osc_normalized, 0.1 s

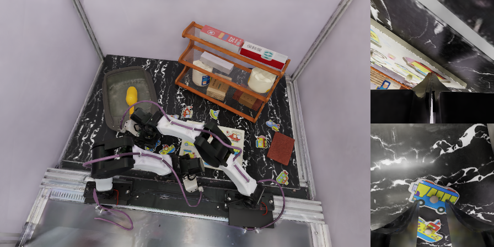R 232 153 34, 3 40 -92, 100 -8 0, 34. L 174 -28 15, 43 -26 -87, -36 83 -42, 0. Camera -165 -34 975, 48 3 -88, 6 -100 1

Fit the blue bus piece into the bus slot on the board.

[0.000, 0.000, 0.000, 0.000, 0.000, 0.000, 0.19, -0.001, 0.002, 0.002, 0.000, 0.000, 0.004, 1.00]
